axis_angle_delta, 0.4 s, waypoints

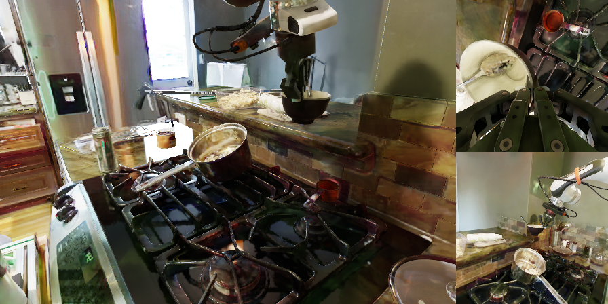R 640 -139 273, 32 14 -94, -86 -37 -35, 4. Camera 176 -536 387, 53 77 -35, 82 -57 -2

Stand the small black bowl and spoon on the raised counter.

position: 12.4 1.6 -1.3; rotation: -0.10 0.08 -0.99 7.3; gripper: 0.0
